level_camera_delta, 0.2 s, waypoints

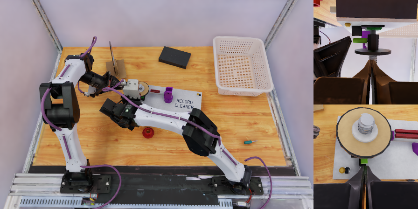R -83 851 504, 19 42 88, 98 -11 -16, 0. L -150 826 559, 73 68 -1, 2 -1 100, 0. Camera 974, 0 87 50, 100 0 0

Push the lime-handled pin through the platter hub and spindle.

R501500503501501501500 L500500500500500500500
